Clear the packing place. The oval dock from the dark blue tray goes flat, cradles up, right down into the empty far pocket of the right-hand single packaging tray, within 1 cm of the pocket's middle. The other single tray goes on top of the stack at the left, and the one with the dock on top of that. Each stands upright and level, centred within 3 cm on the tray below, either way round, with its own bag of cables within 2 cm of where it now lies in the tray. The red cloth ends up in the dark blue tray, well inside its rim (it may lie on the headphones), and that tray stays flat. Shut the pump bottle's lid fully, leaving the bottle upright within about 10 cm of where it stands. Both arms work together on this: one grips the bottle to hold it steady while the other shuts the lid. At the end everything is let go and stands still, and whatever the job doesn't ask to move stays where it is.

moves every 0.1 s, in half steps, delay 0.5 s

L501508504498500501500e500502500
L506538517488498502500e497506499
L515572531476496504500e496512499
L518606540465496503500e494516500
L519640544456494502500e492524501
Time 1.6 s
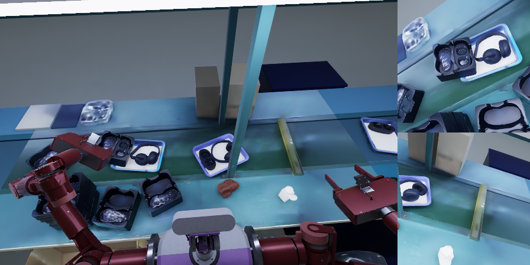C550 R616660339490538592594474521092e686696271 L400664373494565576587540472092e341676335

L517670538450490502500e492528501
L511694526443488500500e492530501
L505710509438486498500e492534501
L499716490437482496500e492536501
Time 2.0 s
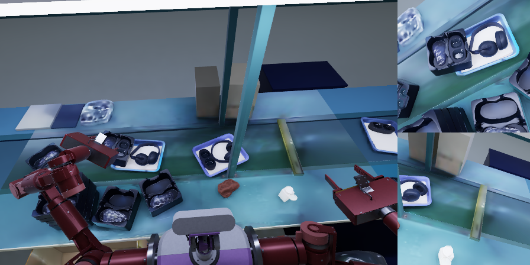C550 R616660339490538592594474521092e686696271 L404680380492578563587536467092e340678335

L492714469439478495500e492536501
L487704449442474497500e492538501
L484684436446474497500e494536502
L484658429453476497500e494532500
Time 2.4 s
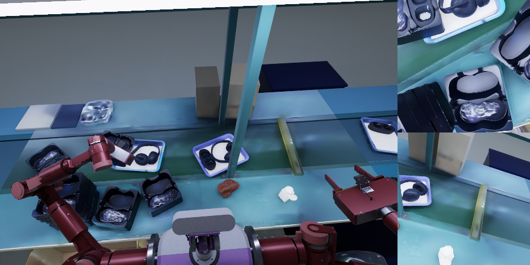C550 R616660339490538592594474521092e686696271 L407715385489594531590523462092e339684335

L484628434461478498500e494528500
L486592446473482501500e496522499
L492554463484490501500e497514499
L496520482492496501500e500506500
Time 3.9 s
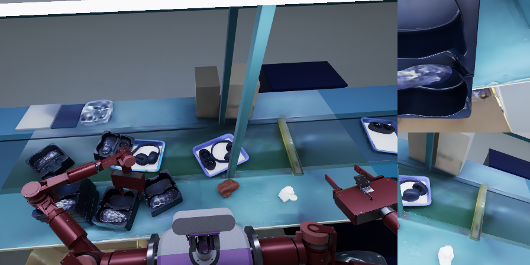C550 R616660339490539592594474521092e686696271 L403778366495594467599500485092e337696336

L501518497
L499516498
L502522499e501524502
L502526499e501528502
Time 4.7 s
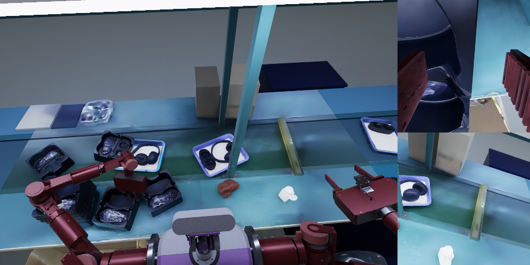C550 R616660339490538592594474521092e686696271 L404786365495594467599500485045e337699337

L500526500
L499516498
L499506498
L500500500500500500460
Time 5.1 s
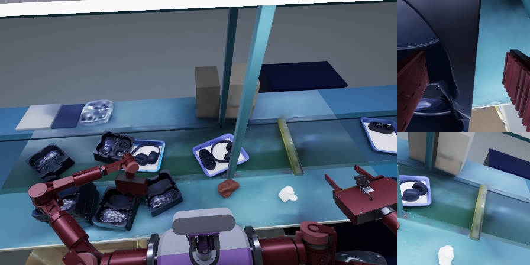C550 R616660339490538592594474521092e686696271 L404792365495594467599500485045e337703337

L500500500498500501460
L500500500498500501477
L500500500500500500488
L500500500500500500488
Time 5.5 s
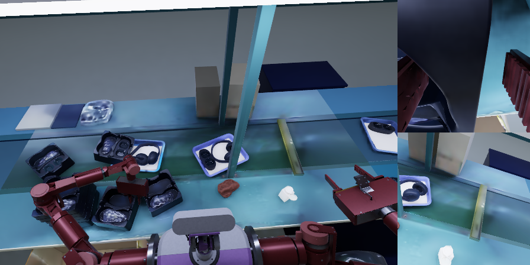C550 R616660339490538592594474521092e686696271 L405794365495594467599500486034e338705337

L500500500500500500488
L500478500
L500454500
L501426502
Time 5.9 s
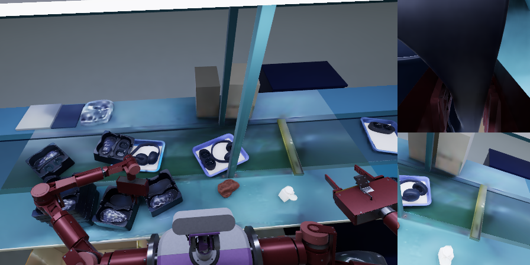C550 R616660339490538592594474521092e686696271 L405794365495594466599500486013e338704337

L501408502e495474491
L499398503e496472493
L500398500
L501396502
L501396502
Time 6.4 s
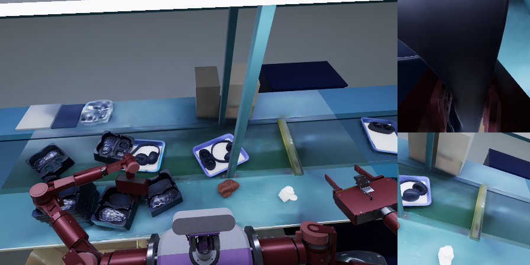C550 R616660339490538592594474521092e686696271 L405784365495594466599500485013e337701337

L501396502
L501396502
L501396502
L500396500
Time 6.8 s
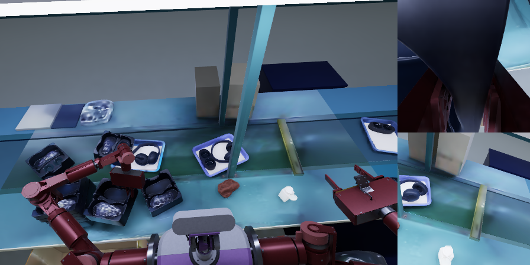C550 R616660339490538592594474521092e686696271 L404762365495594466599500485013e337693336

L500396500
L501396502
L503438501
L502482499
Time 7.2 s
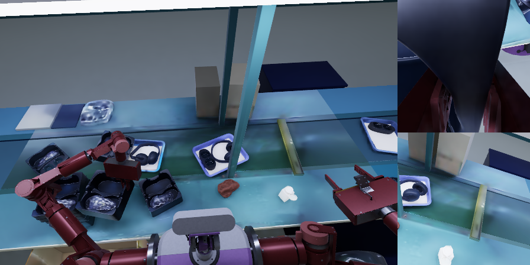C550 R616660339490538592594474521092e686696271 L404741365495594466599500485013e339683335

hold
hold
L477500512500496500490e490500491
L414498540502486499490e469502464
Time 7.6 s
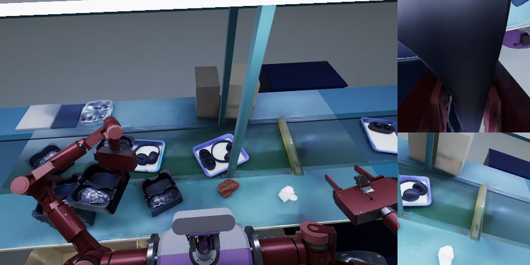C550 R616660339490538592594474521092e686696271 L405724366495594467599500485013e341676335

L335500556504474501490e446506434
L276504545504464501490e432512413
L262510514500464500490e435520410
L292516486497470499490e448522423
L366516478497480499490e468518450
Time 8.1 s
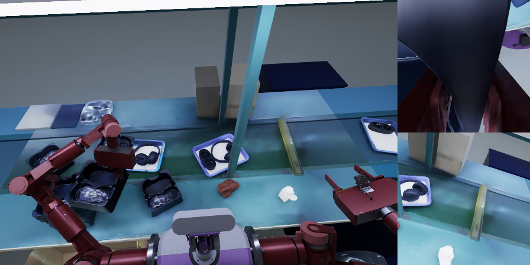C550 R616660339490538592594474521092e686696271 L397725369496594466599500489013e338676330

L447506486497490499490e487508479
L490502497
hold
hold
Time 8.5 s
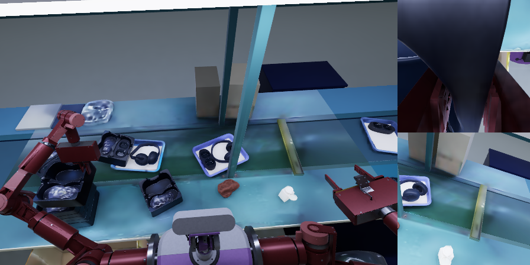C550 R616660339490538592594474521092e686696271 L351727374504594467599500512013e328679317

hold
L500506500
L500514500
L500518500503500501490
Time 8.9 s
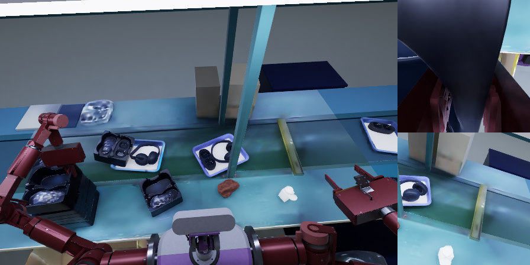C550 R616660339490538592594474521092e686696271 L344728372506594466599500516013e325681312

L500518500
L500516500
L498516501e501492496
L498510501e501490497
hold
L500500500500502500532
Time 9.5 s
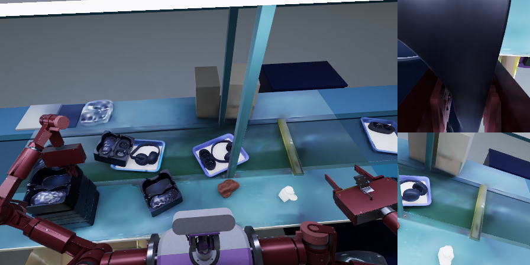C550 R616660339490538592594474521092e686696271 L344730372505594467599500516013e324681311

L500500500500502500532
L500500500500500500517
hold
hold
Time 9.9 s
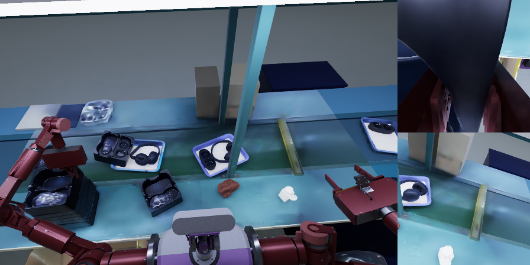C550 R616660339490538592594474521092e686696271 L344733372505594467599500517013e324681311

hold
L500474500
L500450500
L510436503500500500526
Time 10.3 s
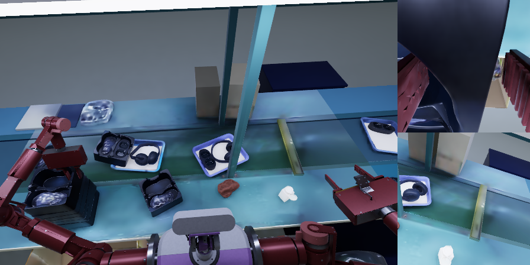C550 R616660339490538592594474521092e686696271 L344733372505594467599500516044e324680311

L516432503500500500526
L533426504500500500508
L548422505e532436512
L531452504e523454505
L509484501
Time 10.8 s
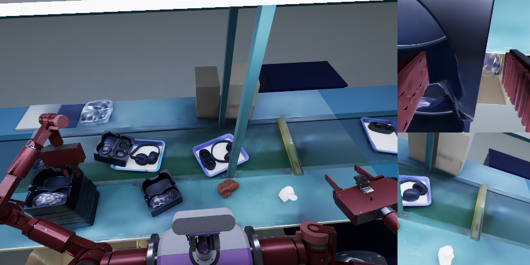C550 R616660339490538592594474521092e686696271 L344725372505594466599501516062e326677312

hold
hold
L513508514504502505500e505500509
L556528553514508516500e518502534
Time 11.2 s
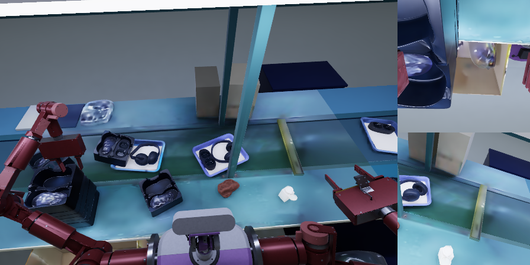C550 R616660339490538592594474521092e686696271 L352710373505594467599500515070e330669314

L620556592527516524500e537508566
L684580611537526523500e553522592
L740592602546534512500e563538605
L778592570547538496500e570552605
L779576525540538480500e568560593
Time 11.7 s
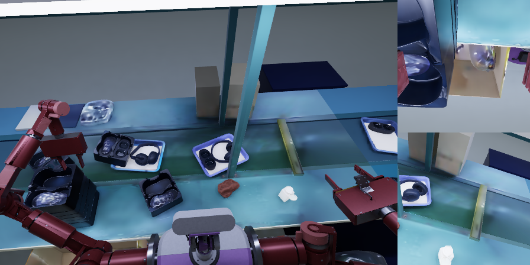C550 R616660339490538592594474521092e686696271 L360715381496597475599507513070e335669321

L740552490529534473500e556558572
L652528480516522480500e536540543
L559512486506508492500e514518516
L509502497
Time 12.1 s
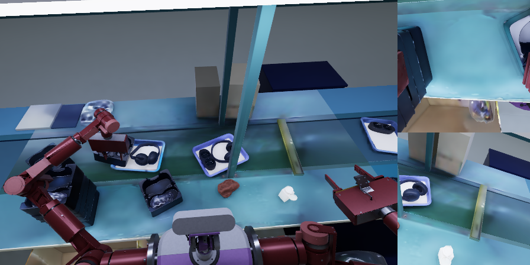C550 R616660339490538592594474521092e686696271 L404730398488599506599512497070e344674336

hold
hold
hold
L510506505499504498500e506502504
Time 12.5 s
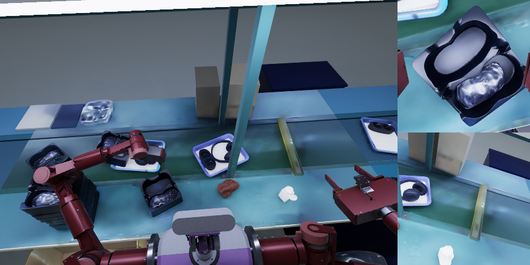C550 R616660339490538592594474521092e686696271 L438737396504598521598500482070e352682347

L533520516499512496500e515504514
L564538533499520492500e529510524
L594556546500530487500e543518534
L616570555503536484500e556524540
L631582561507540483500e565530543
L640590564511544482500e574536544
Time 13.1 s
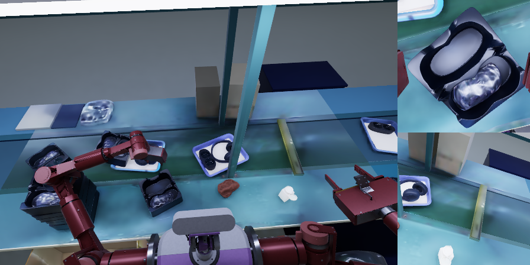C550 R616660339490538592594474521092e686696271 L443740399508598520597497476070e356684350

L644596563515546482500e580540542
L641596560519546483500e582544537
L634590552523544486500e581544532
L622582543525540487500e577544527
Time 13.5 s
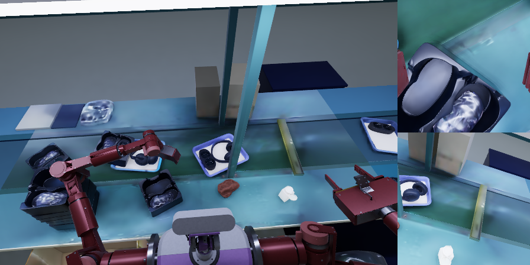C550 R616660339490538592594474521092e686696271 L468754411525595520585488449070e367689357

L609570535524534490500e568540519
L589558527522528490500e560534513
L567542517517522494500e543526509
L537524509509512497500e525516504
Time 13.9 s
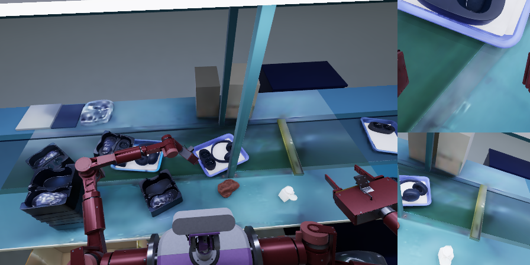C550 R616660339490538592594474521092e686696271 L493771423541589522565489425070e381696364

L515510501e509506501
hold
hold
hold
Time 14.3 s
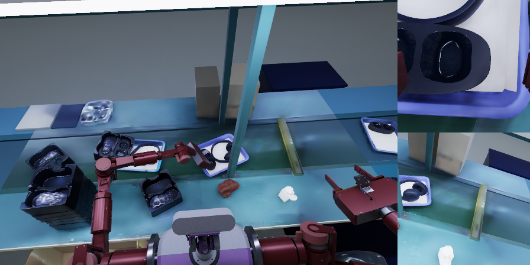C550 R616660339490538592594474521092e686696271 L512783429551582526546499411070e393702367

hold
L504512499500500500488
L508522499500500500488
L509526497500502500495
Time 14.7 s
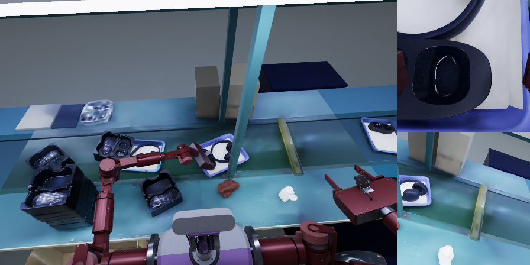C550 R616660339490538592594474521092e686696271 L514784429553581526545500411070e395704368

L509524497
L509526497
L510526499
L508526497
L506526498
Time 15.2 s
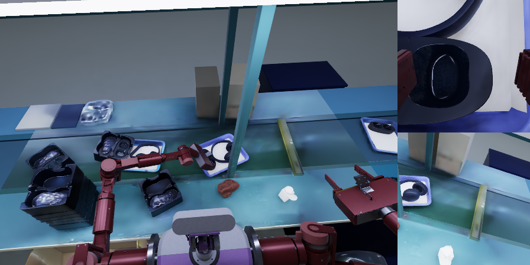C550 R616660339490538592594474521092e686696271 L516788429553581526544500410059e397706368

L504524499
L502522499
L500524500
L500524500
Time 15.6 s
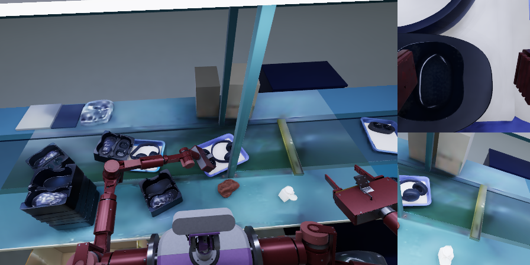C550 R616660339490538592594474521092e686696271 L517793429553581526543500410059e399709368

L500514500
hold
L500500500500500500460
L500500500500500500460
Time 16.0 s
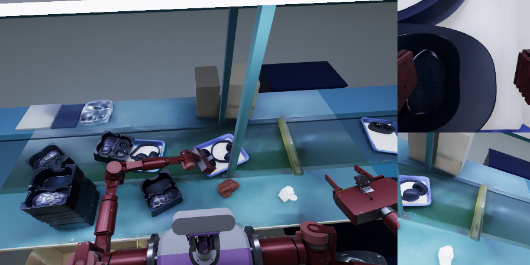C550 R616660339490538592594474521092e686696271 L518798429553581526544500410059e400711368

L500500500500500500462
L500500500500500500467
L500500500500500500467
L500500500500500500467
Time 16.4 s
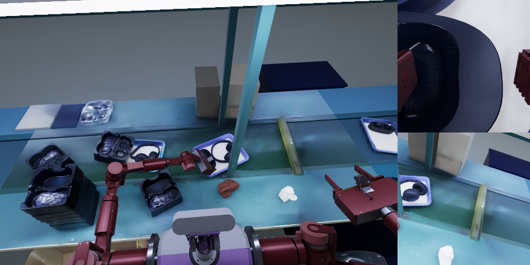C550 R616660339490538592594474521092e686696271 L518800429553581526544500410038e400712368

L500476500
L500450500
L497440499
L495440498502500499469
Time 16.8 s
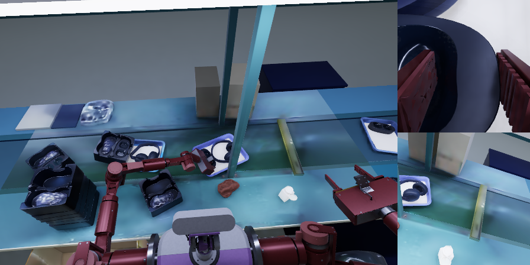C550 R616660339490538592594474521092e686696271 L518799429553581526543501410034e400711368

L468430486500516500470
L440420474497532503470
L426416470496534501490
L428418468496536499490
L426420468496536499490
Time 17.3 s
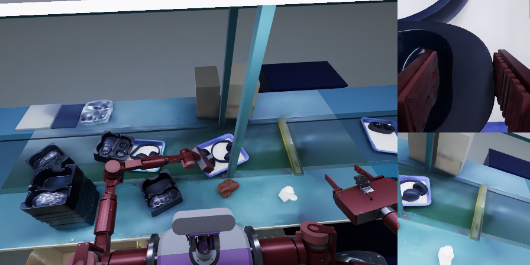C550 R616660339490538592594474521092e686696271 L516788427553581524542499409031e395707367

L427420466496534501490
L426420468496534501490
L428420468496536499490
L428420468496536499490
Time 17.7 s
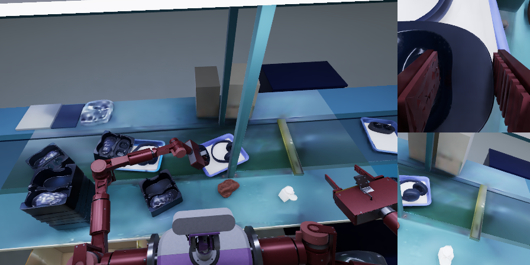C550 R616660339490538592594474521092e686696271 L503774421556582509520497402031e385704365

L428420468498536501490
L458452483500520500490
L489486498
hold
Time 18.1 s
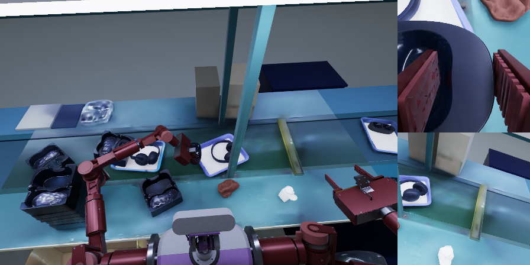C550 R616660339490538592594474521092e686696271 L488757413555583491493494400031e376701363

hold
hold
hold
L497502499e500498500
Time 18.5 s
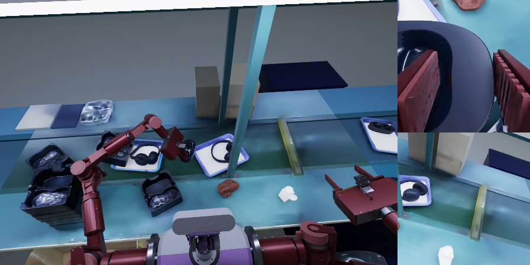C550 R616660339490538592594474521092e686696271 L478747410553583482479493403031e373698362

L485510494501508504490e497492499
L470522487503516508490e497486497
L456532481503522509490e492480494
L442538478504526511490e489476491
L430540473502530512490e486470490
L418542469499534511490e486468490
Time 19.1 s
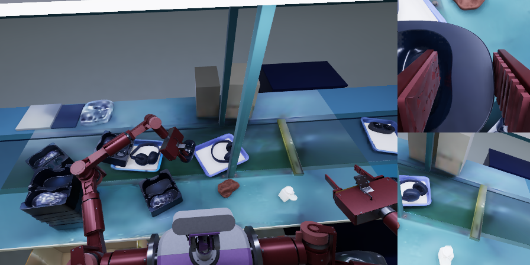C550 R616660339490538592594474521092e686696271 L477748409552583481476493403031e372697361

L410540465497536510490e485466488
L405536463494536508490e485466486
L402530460491534505490e482466485
L403526457491534503490e482468483
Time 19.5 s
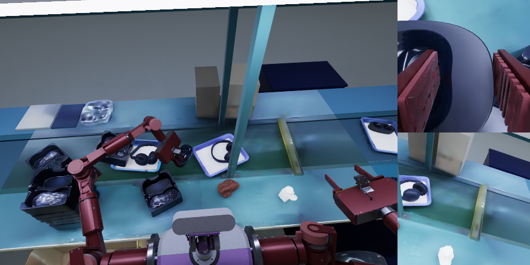C550 R616660339490538592594474521092e686696271 L465756404541587474458493410031e371692360

L407520456489532499490e482470485
L414512458488528496490e482472485
L423506461488522496490e484474484
L435504463488518496490e487480487
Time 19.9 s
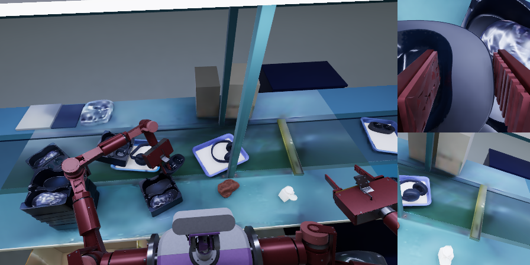C550 R616660339490538592594474521092e686696271 L443765395525588459433486427031e367685357

L449502469489514493490e490484489
L463500477494510494490e490488491
L478498486497506497490e494492494
L492498494e499498498
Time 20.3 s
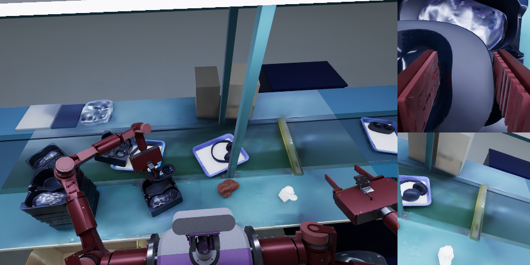C550 R616660339490538592594474521092e686696271 L426768386518583448419482444031e364680354

hold
hold
hold
hold
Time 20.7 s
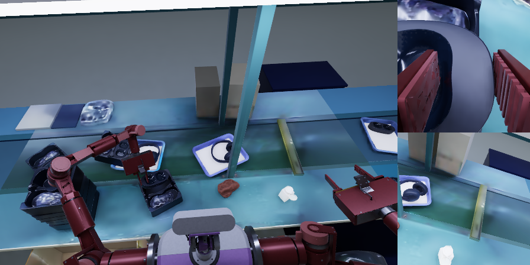C550 R616660339490538592594474521092e686696271 L419768382517580443415483450031e362678353

L503510501
L503522503498502501490
L503526503
L505528502499502503490
L503526503
L503526503498502501490
L503526503e506526511
L505528502e503526509
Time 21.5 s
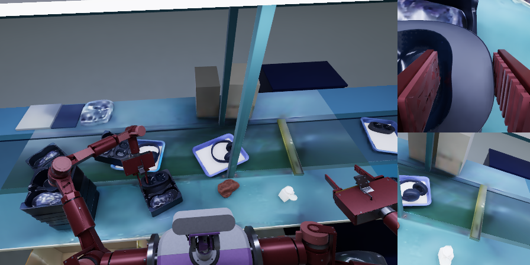C550 R616660339490538592594474521092e686696271 L419771382517580442414483451031e363679354

L502528499501500497490
L499528498506500492490
L497526499506500487490
L497526499506500487490
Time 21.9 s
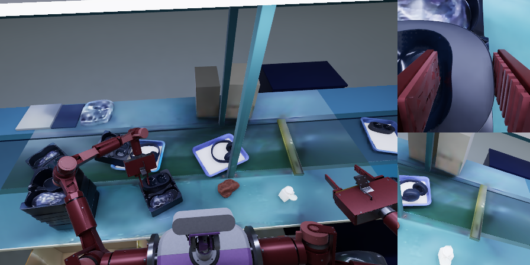C550 R616660339490538592594474521092e686696271 L420777383515580441414481452031e365683355

L498516501502500495490
L499504498
L501500497500500500523
L500500500500500500523
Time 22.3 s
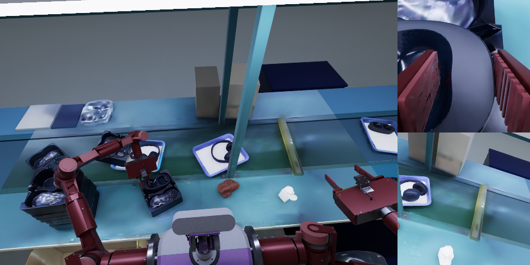C550 R616660339490538592594474521092e686696271 L420783383520581444413489452031e363686355

L500500500500500500515
hold
hold
hold
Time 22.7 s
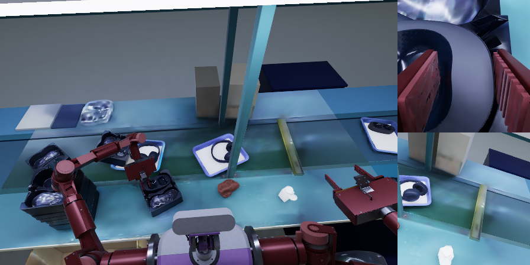C550 R616660339490538592594474521092e686696271 L420784383521581445413490452045e361687354

L511496507504500501500
L519492513508498499500
L521492512510498499500
L520492510509500501500
